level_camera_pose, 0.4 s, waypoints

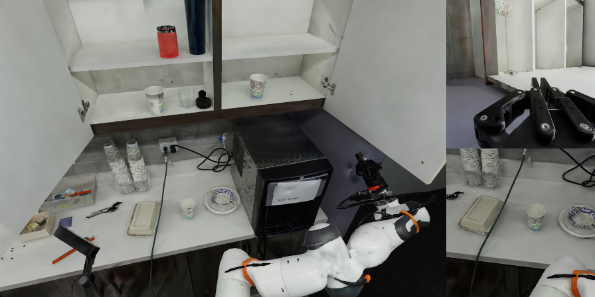R 601 685 849, -42 -59 69, 19 -80 -57, 10. Camera 1235, 0 60 80, 100 0 0
R650671462458441569519420443010

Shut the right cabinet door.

R658671460462436567525423441010
